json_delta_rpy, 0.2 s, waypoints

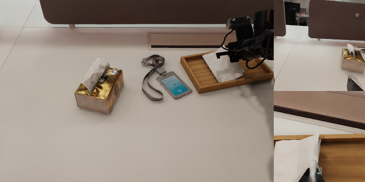R 655 -388 56, 72 12 -68, 16 -99 0, 8. L 250 279 177, 99 -15 5, -15 -99 5, 88. Camera -41 -30 614, 70 -5 -71, -7 -100 0

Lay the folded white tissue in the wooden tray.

{"right": {"position": {"x": 3.7, "y": -9.5, "z": -25.4}, "rotation": {"roll": -0.1, "pitch": -0.5, "yaw": 0.8}, "grip": 0.00}, "left": {"position": {"x": 0.0, "y": 0.0, "z": 0.1}}}
